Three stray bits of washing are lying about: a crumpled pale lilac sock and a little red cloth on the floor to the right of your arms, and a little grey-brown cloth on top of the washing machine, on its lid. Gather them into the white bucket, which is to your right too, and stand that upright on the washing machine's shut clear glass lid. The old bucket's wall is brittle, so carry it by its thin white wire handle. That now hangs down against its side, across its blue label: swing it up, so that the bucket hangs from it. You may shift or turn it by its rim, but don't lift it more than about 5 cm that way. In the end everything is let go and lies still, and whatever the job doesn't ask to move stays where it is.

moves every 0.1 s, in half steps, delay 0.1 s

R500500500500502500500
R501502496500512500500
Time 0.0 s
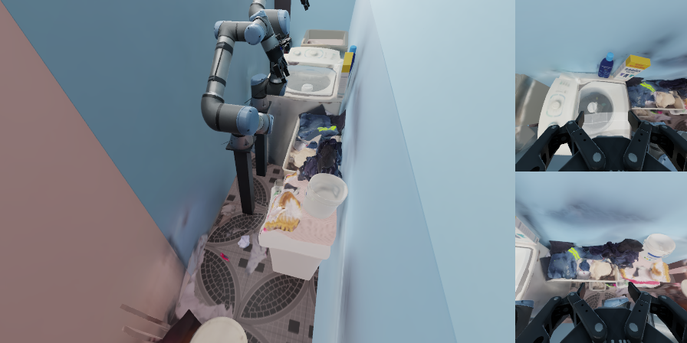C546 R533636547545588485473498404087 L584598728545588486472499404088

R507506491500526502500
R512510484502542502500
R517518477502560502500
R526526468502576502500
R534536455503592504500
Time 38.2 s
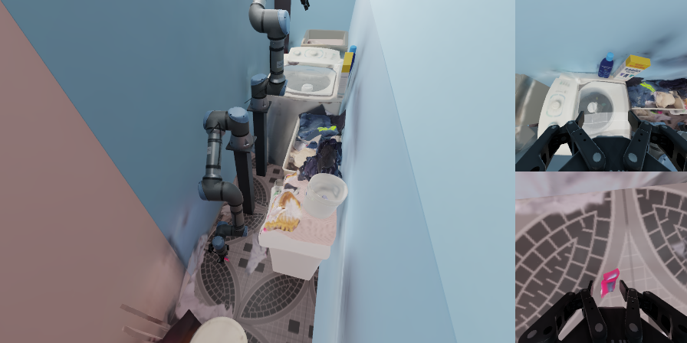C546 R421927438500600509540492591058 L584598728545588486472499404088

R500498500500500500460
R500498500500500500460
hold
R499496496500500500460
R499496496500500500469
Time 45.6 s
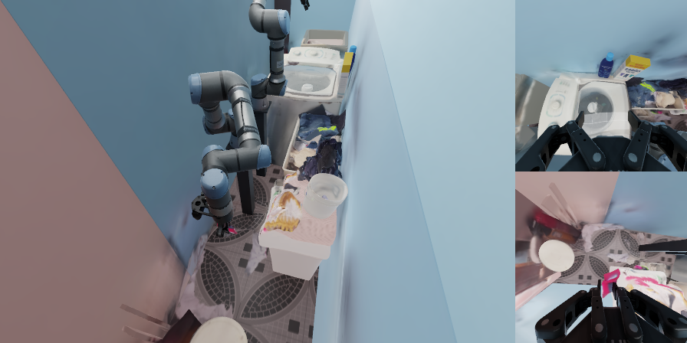C546 R463698369498600510516491598026 L584598728545588486472499404088

R699470538497504505490
R754462564495506507490
R694470553495506505490
R749462585493506505490
R692470571495504505490
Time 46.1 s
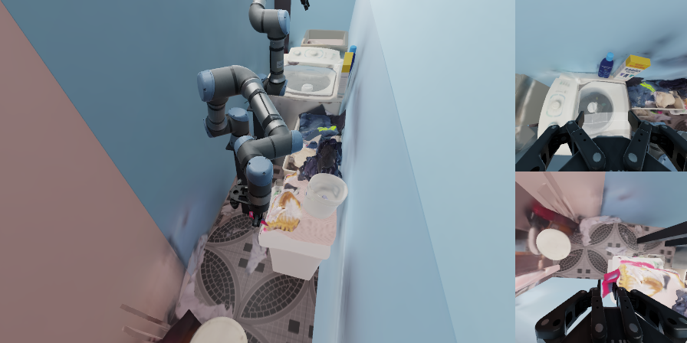C546 R495694375495600508519493598026 L584598728545588486472499404088

R748462610493506505490
R691470590494504503490
R735462630492506503490
R679472604494506503490
R712466641492506503490
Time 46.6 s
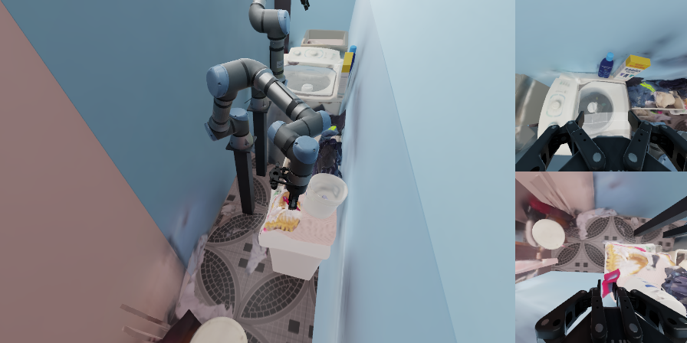C546 R528688390493600505522497598026 L584598728545588486472499404088

R726462669490508501490
R682470643492506501490
R680468656492506501490
R654472645492506501490
R625476623494504501490
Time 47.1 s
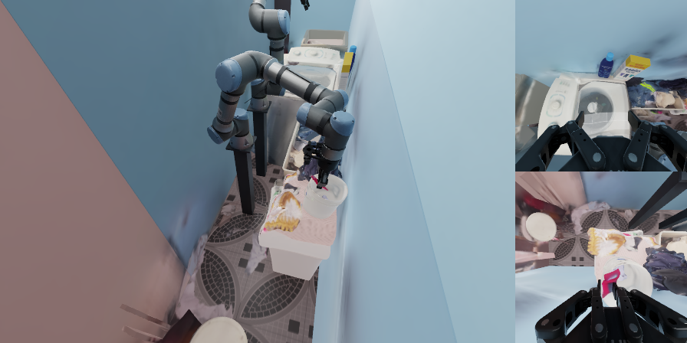C546 R558684411492600501525501597026 L584598728545588486472499404088

R586484591
R550490555
R524496529
R510498515
R505500505
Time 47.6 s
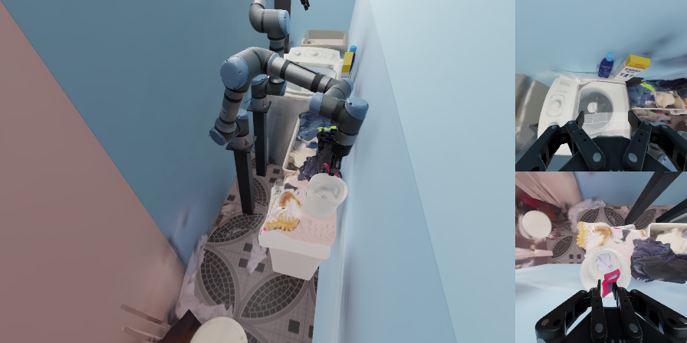C546 R570681424492600499526503596026 L584598728545588486472499404088

hold
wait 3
R501522496
R505578491
R506652487
R498726486
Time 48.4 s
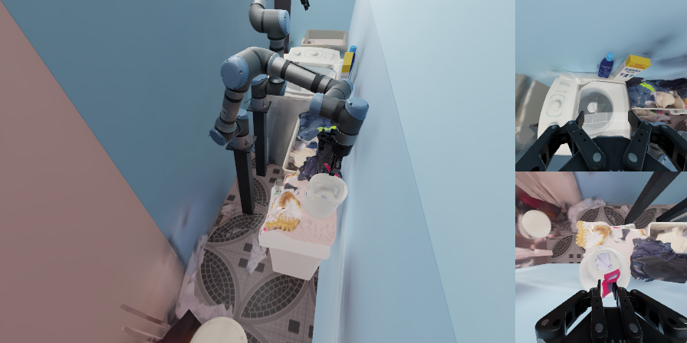C546 R571684424492600499526503596026 L584598728545588486472499404088

R487770492
R485722496
R474710504
R475664508
R479616507
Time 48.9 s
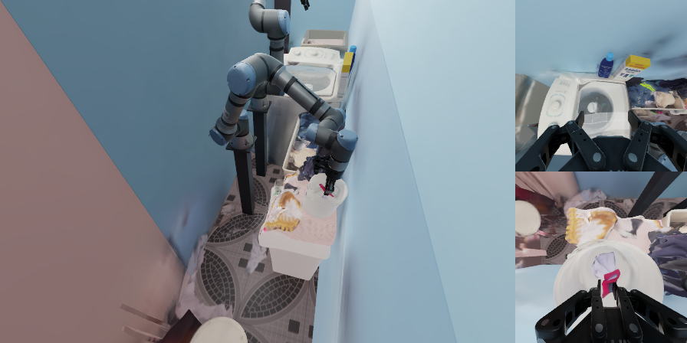C546 R570716423492600499526503596026 L584598728545588486472499404088

R485574506
R490542503
R494522501
R498510500
R500502500
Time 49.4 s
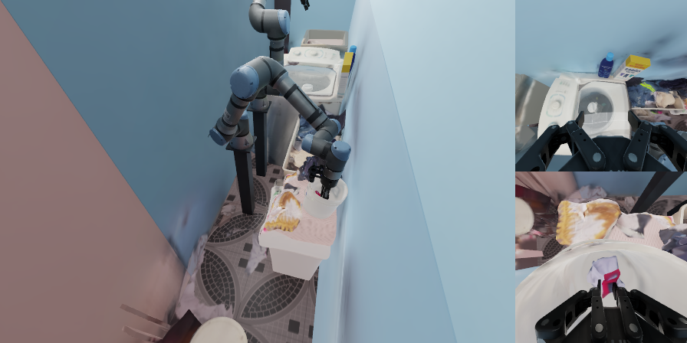C546 R568728424492600499526503596026 L584598728545588486472499404088

hold
R502494500
R502494500
R502494498
R502494498
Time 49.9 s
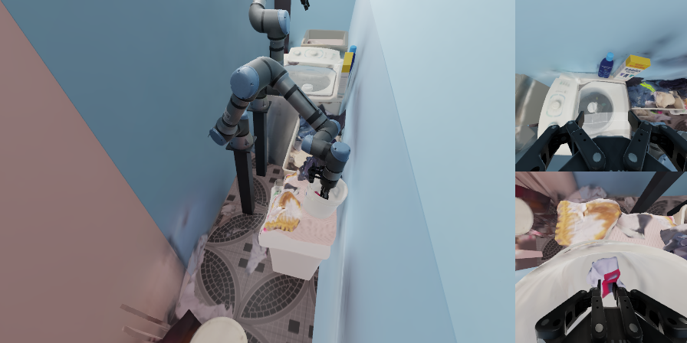C546 R568729424492600499526503596026 L584598728545588486472499404088

R502494498
hold
hold
R500498500500500498524
R500498500500500498524
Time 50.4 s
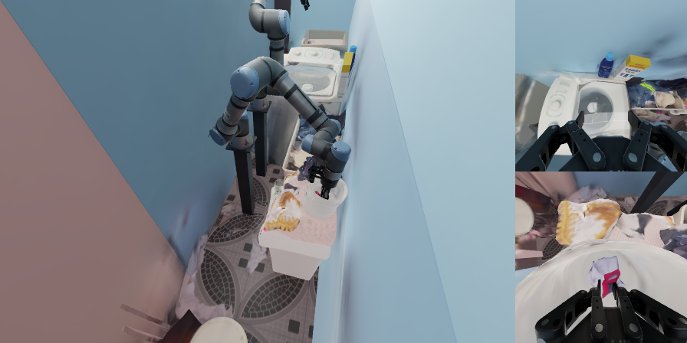C546 R568728424492600499526503596026 L584598728545588486472499404088

R500500500500500498524
R498502502500500500524
R498502502500500500520
hold
hold
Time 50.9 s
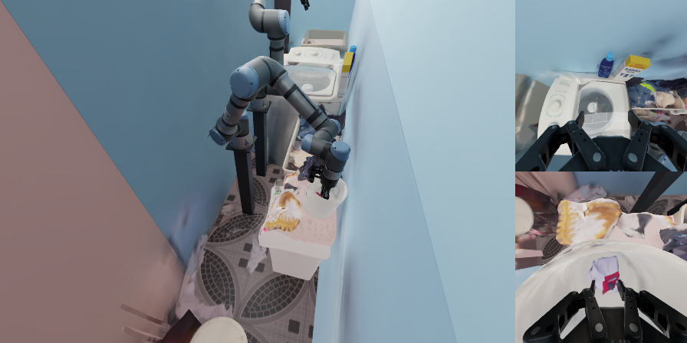C546 R568728424493600499526503596050 L584598728545588486472499404088

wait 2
R506480499
R516428496
R524362497
R528300498
R523272503
R513294508
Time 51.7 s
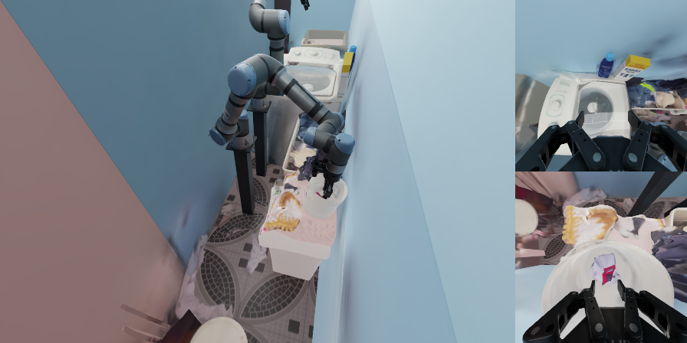C546 R570715424492600499526503596050 L584598728545588486472499404088

R507348507
R503404506
R501448504
R500474502
R500486500
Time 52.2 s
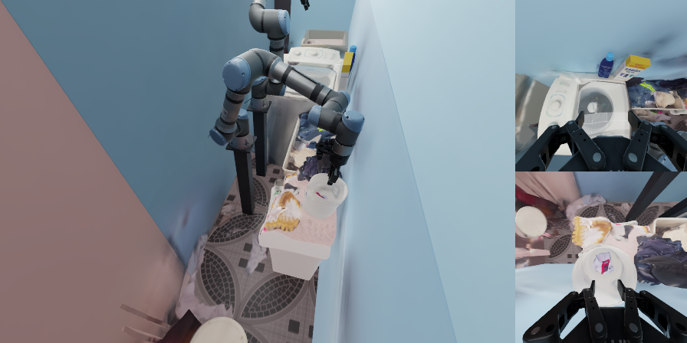C546 R571694424492600499526503596050 L584598728545588486472499404088

R502494500
hold
hold
hold
R500504500
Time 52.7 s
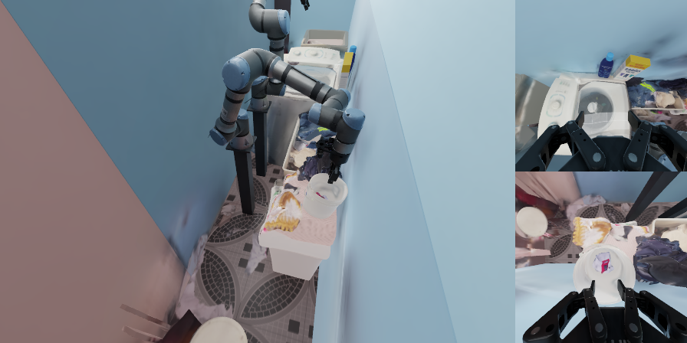C546 R572692424493600499526503596050 L584598728545588486472499404088

R500504500
R500504500
R498504500
R498504500
R498504500
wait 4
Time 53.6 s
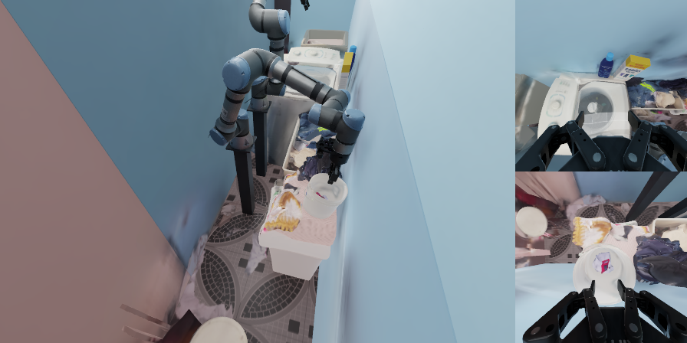C546 R572693425493600499526503596050 L584598728545588486472499404088

hold
L499510510
L498542539503500508500
L493588580504502514500
L488646627507502523500
L481702664511504533500
L483672636508502527500
L477708649511504533500
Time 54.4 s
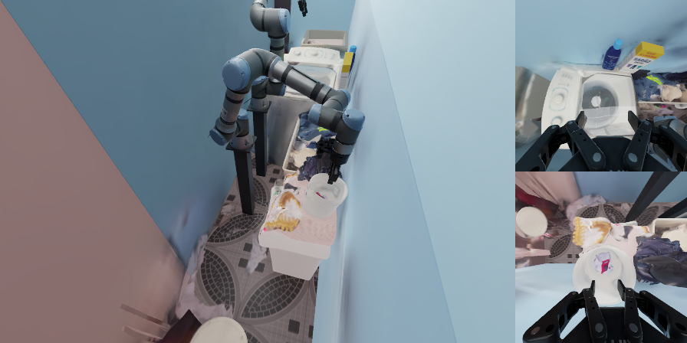C546 R571693424493600499526503596050 L583613741537592488471499404088

L469738652511504537500
L473696621510502529500
L465726624511502533500
L458740617513502534500
L464694590510502529500
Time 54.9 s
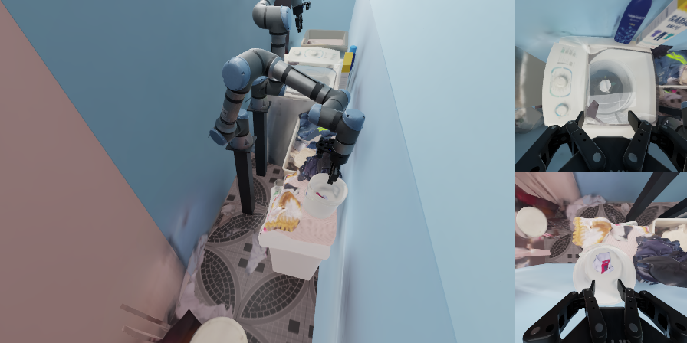C546 R571693424493600499526503596050 L578648764519598493470499405088

L459704583511502531500
L455694569510502529500
L456682559510502529500
L464648544507502523500
L474602528504500516500
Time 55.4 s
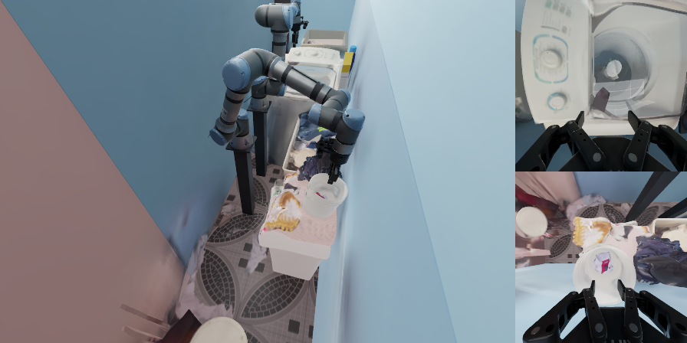C546 R571693424493600499526503596050 L572674775506600498469500405088

L484562514503500510500
L491534507
L496516503
L498508500
L500504500
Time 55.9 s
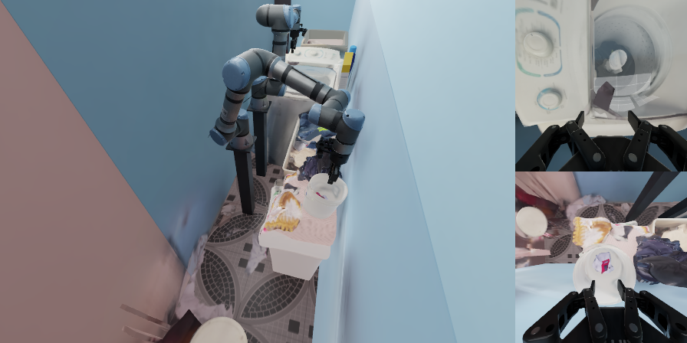C546 R571693424493600499526503596050 L570684778500600500468500405088

hold
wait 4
L502526500496510501500
L508586499490530501500
L512644496482552503500
L511660492482556503500
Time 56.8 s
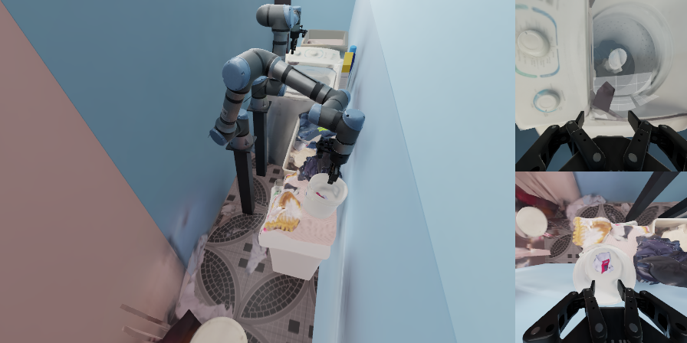C546 R572693424493600499526503596050 L570688778499600499465499406088

L509630493484546502500
L505588493490532499500
L503548495494518499500
L502524498498510498500
L502510500
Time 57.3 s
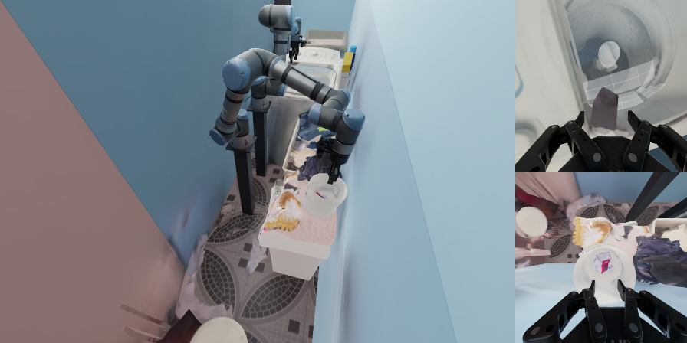C546 R572693424493600499526503596050 L571705777498600492447492416088

L500504500
hold
hold
hold
hold
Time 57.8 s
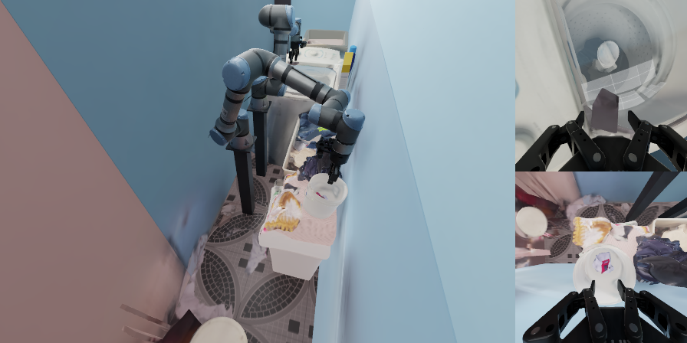C546 R572693424493600499526503596050 L571707777498600492445492417088

L498498500500498500460
L500498500500498502460
L500498500500500502460
hold
L500498500500500500460
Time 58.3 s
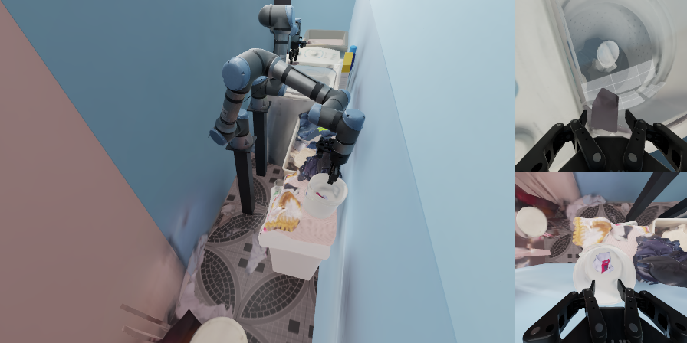C546 R572693424493600499526503596050 L571707777498600492445492417072

L502498500500500500460
L502498500500500500460
L502498500500500500460
L502498500500500500460
L500500500500500500470
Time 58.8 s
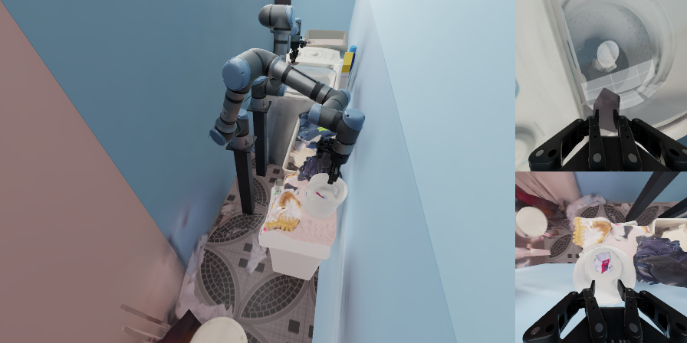C546 R572693424493600499526503596050 L571706777497600492445492417026

L500500500500500500480
L500500500500500500483
L500488500500500500483
L498476500500500500483
L498464500
L500456500
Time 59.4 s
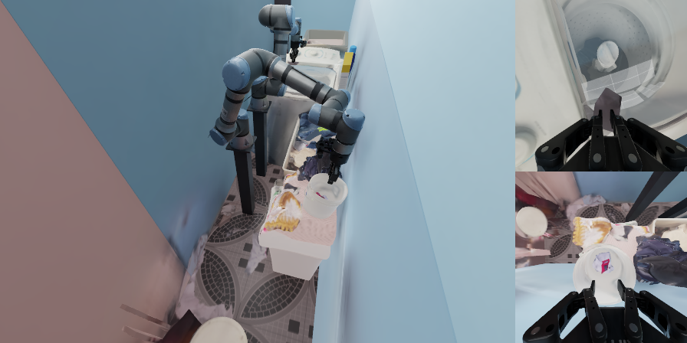C546 R572693424493600499526503596050 L571705777497600492445492417018

L500452500
L500450500
L500450500
L500452500
L500464500
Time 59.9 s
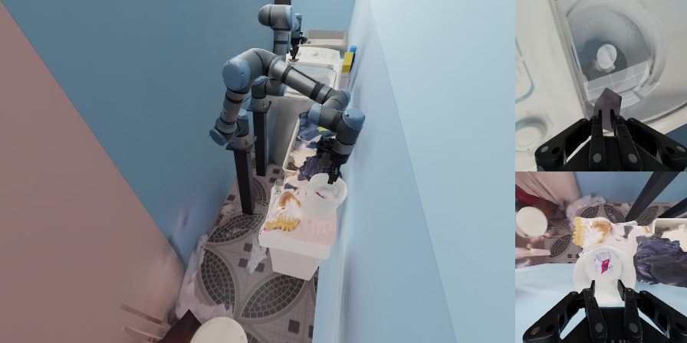C546 R572693424493600499526503596050 L571698777497600492445492417019

L500474500
L500486500
L500492500
L500496500
hold
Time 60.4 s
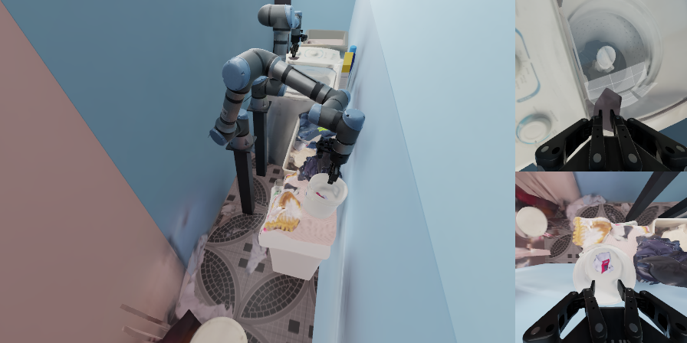C546 R572693424493600499526503596050 L571695777497600492445492417018

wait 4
L500500502498498500490
L501496504496490499490
L501490510492478497490
L500486516487464496490
L501480522481450497490
L500472526475436496490
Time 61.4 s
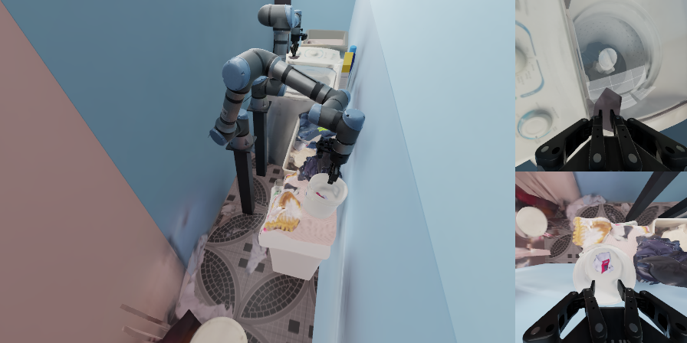C546 R572693424493600499526503596050 L572693777499599489451490413018

L501462532471422496490
L501454534465412499490
L499446538460402500490
L498438541454394503490
L496432543450388505490
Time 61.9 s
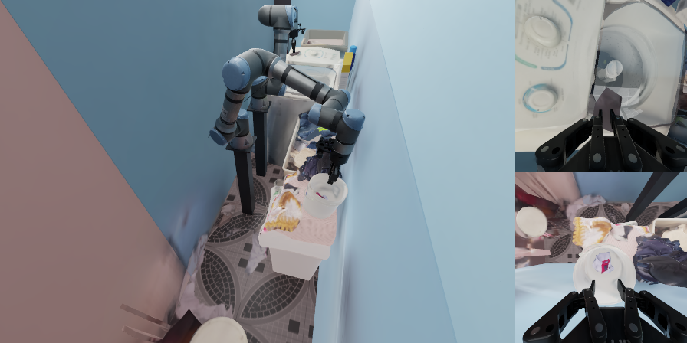C546 R572693424493600499526503596050 L572687782508597475489476404018

L494426545447386508490
L494422545443384510490
L492418546441386513490
L490418546439390515490
L488418544440394517490
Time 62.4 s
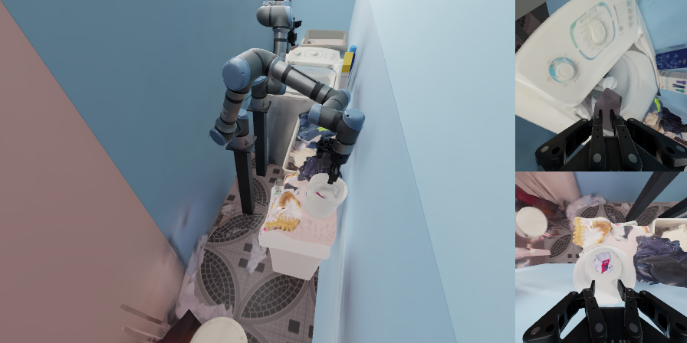C546 R572693424493600499526503596050 L571675788524588459543452424018

L488422542440402517490
L488426540442410516490
L487434536446422516490
L488442532453432513490
L490454526461446512490
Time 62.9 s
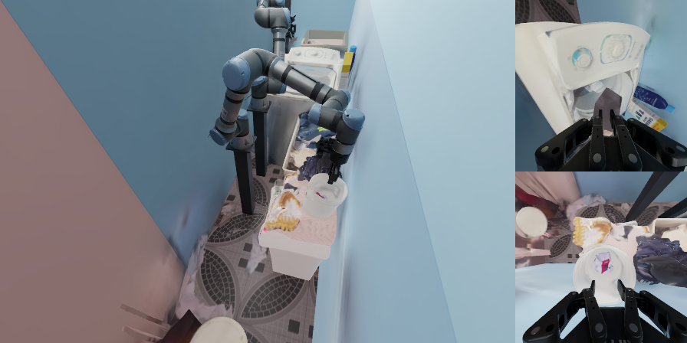C546 R572693424493600499526503596050 L570664794541577450575441471018

L491468520471462508490
L494480513480476505490
L495490509488486504490
L497496507494492501490
L499500504
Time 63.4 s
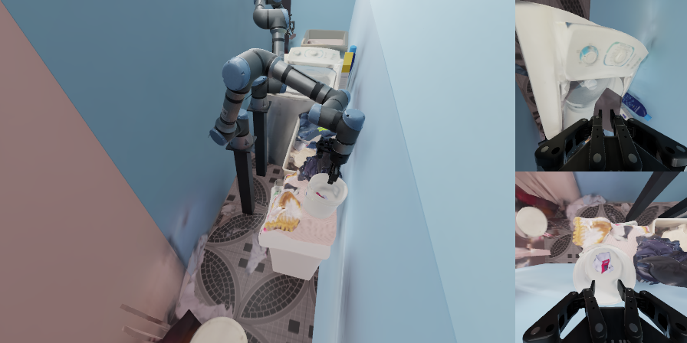C546 R572693424493600499526503596050 L569658797547571448581442494019

hold
hold
hold
hold
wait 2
R493500509492488499471
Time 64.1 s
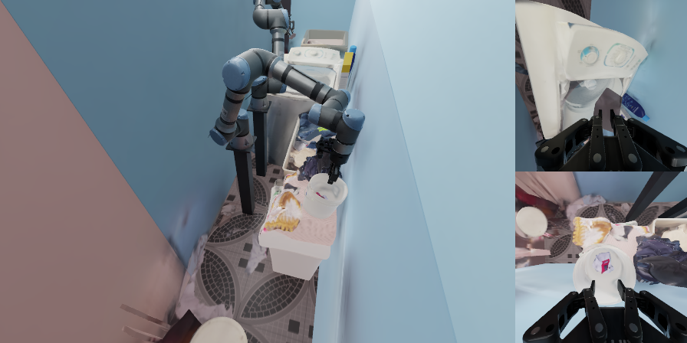C546 R572693424493600499526503596050 L569658797548571448581442496019

R489500520484474498471
R487500520481472497471
R484498527477464495490
R482498529473460496484
R485498524477466495500
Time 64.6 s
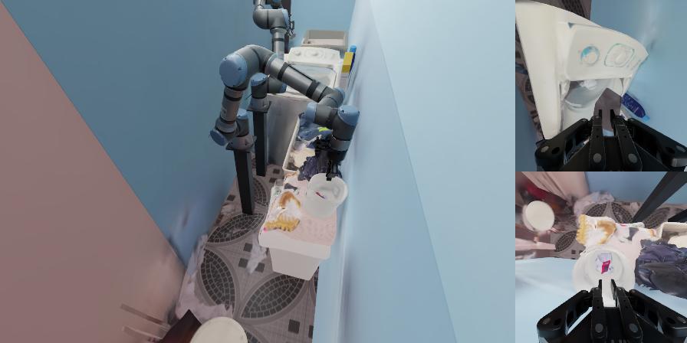C546 R570693427494599491516510598021 L569659797548571448581442496019

R482498529475460496500
R482500531473458496500
R484500527477464495500
R484500529473460496500
R482498531471458494500
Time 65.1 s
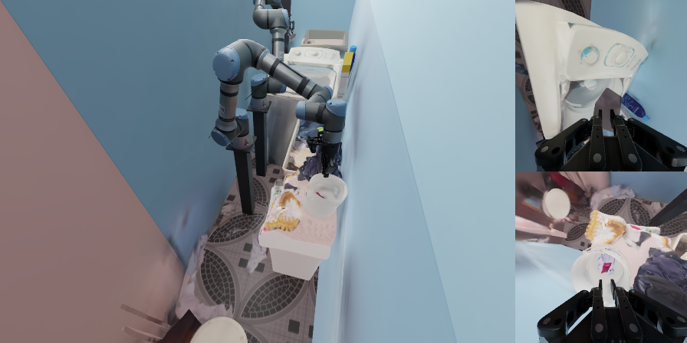C546 R567693432501597476494524597021 L569659797548571448581442496019

R485498524477464495500
R484498527475460496500
R482498529473458496500
R485498524477466495500
R484498529473462496500
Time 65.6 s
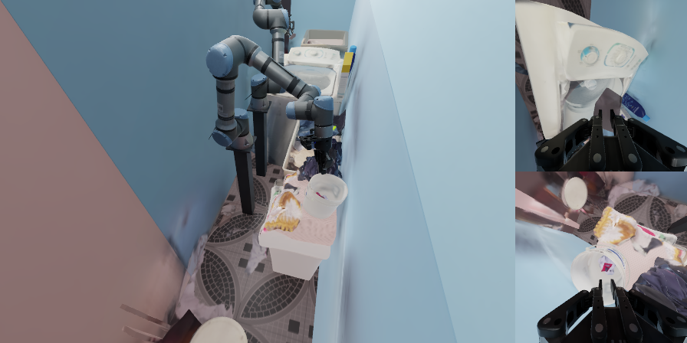C546 R565693435508594466477535591021 L569659797548571448581442496019

R482498531471458494500
R486498526477464495500
R484502529475462496500
R482504531473460494500
R484504527475466494500
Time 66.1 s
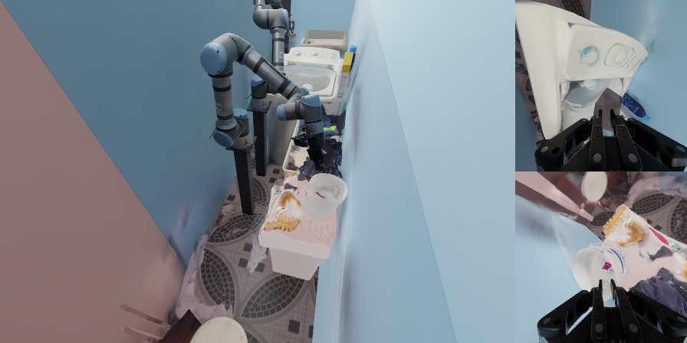C546 R563693439518588456461547579021 L569659797548571448581442496019

R482508527473468492500
R482512529470470490500
R482514527470472490500
R482520527468474486500
R482524527467478484500
